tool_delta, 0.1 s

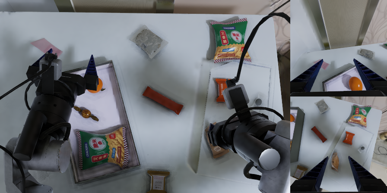R 194 811 179, -16 87 47, 95 0 31, 69. L -187 806 348, 14 28 95, 99 3 -15, 103. Camera 913, 0 96 28, 100 0 0

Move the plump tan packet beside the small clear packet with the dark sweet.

R484494497500499498499
